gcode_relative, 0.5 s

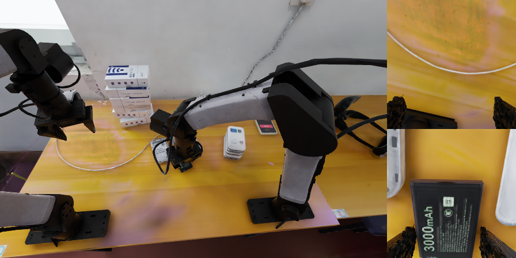R 179 -16 14, 0 -1 -100, 43 -90 1, 57. L 218 294 161, 0 -1 -100, 30 -95 1, 76. Camera -90 2 553, 62 -10 -78, -8 -99 6

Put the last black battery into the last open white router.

T1 G91 G1 X-0.2 Y0.1 Z40.3 A0.0 B0.0 C0.0 S41.5
T2 G91 G1 X0.0 Y0.0 Z0.0 A0.0 B0.0 C0.0 S75.9
